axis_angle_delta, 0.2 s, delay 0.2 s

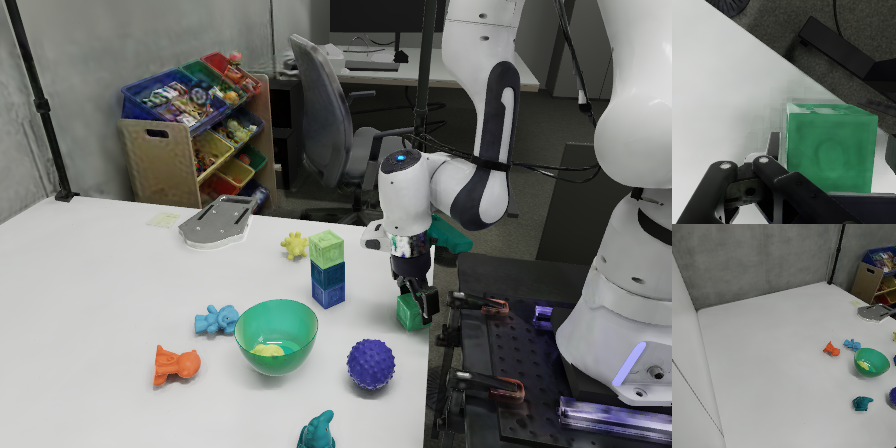R 279 -192 34, -16 -8 -98, -55 84 2, 78. Camera 300 554 657, 17 -85 -50, -98 -19 0

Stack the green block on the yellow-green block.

position: 0.7 -0.2 -0.3; rotation: -0.43 -0.68 0.59 1.2; gripper: 7.7
